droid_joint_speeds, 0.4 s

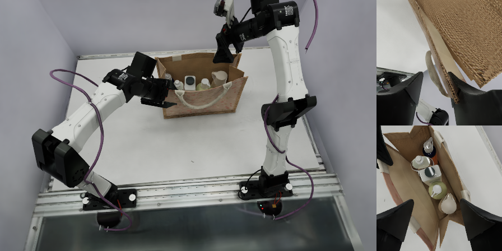R joints 10 122 155 -86 -43 -41, 418 -133 336, 31 75 -59, 92 -40 -2, 82. L joints -32 91 85 -51 9 -104, 315 35 223, 36 -43 -83, 83 -24 50, 42. Camera -142 7 866, 46 -3 -89, -7 -100 -1

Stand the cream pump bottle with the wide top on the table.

[0.23, -0.68, -1.73, 1.36, 0.66, 0.74, 0.21, -0.10, -0.19, -0.29, 0.11, -0.06, -0.07, 0.92]
